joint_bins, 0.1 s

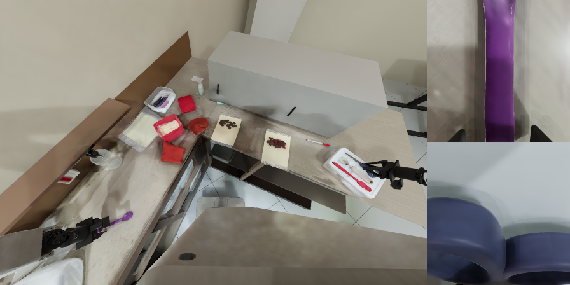R joints -1 -92 57 60 112 -22 -50, 334 -785 76, 46 38 -81, -63 77 0, 33. L joints 3 109 -89 -108 26 -2 3, 29 624 18, 2 -6 -100, -90 -43 0, 40. Torso joints -135. Base. Camera 161 63 741, 43 1 -90, 1 -100 -1

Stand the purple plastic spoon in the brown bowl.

128 128 128 128 128 128 128 0 128 127 128 130 128 128 128 114 128 128 128 128
